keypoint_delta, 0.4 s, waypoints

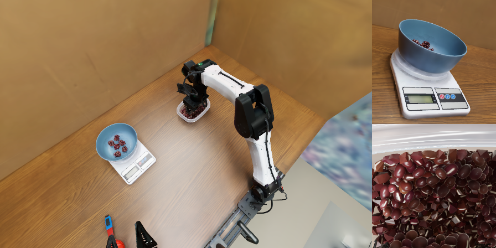R 39 689 445, -14 99 -5, 67 13 73, 39. L -166 584 -46, -37 9 92, 86 -35 38, 89. Camera 766, 1 88 47, 100 -1 0

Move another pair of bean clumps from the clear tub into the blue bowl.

R522450473502505539492491537 L500500500500500500500500500
